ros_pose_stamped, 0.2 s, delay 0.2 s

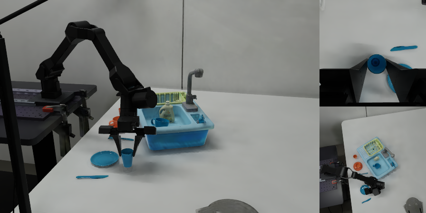R 412 -266 65, 7 -45 -89, -99 -15 0, 38. Camera 695 -1136 590, -18 91 -37, 98 20 0
pose: {position: {x: 0.4117, y: -0.2664, z: 0.0653}, orientation: {x: 0.738, y: -0.633, z: 0.178, w: 0.152}}
gripper: {position: 0.0378}

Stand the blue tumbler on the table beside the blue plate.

pose: {position: {x: 0.4050, y: -0.2650, z: 0.0639}, orientation: {x: 0.737, y: -0.633, z: 0.178, w: 0.153}}
gripper: {position: 0.0316}
